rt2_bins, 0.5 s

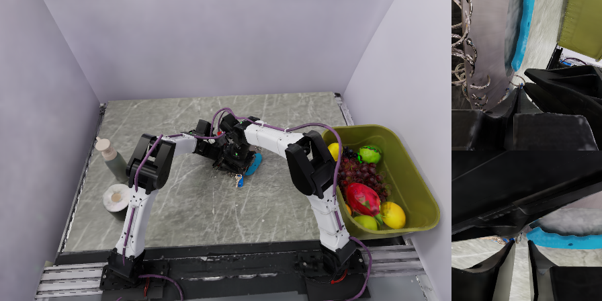R 342 -58 35, 5 15 -99, 81 -59 -4, 16. L 352 -35 30, -20 -88 -43, -8 -42 90, 2. Camera -141 19 881, 57 -2 -82, -6 -100 -2

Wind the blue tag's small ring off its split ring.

0 127 128 128 128 128 128 205 128 128 128 128 128 128 255
